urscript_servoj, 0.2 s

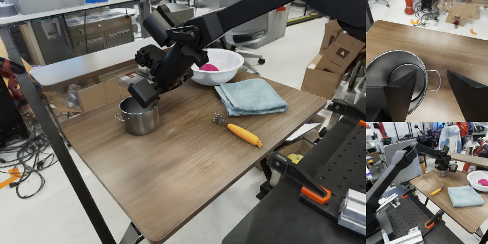R joints 14 154 125 -22 0 1, 632 162 60, 62 16 -77, 24 -97 0, 50. Camera 138 465 380, 63 -52 -58, -65 -76 -3
servoj([0.2516, 2.6847, 2.1877, -0.3858, 0.0003, 0.0125])
rq_move(107)

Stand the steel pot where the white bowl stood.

servoj([0.2540, 2.7063, 2.2008, -0.3707, 0.0062, 0.0118])
rq_move(229)
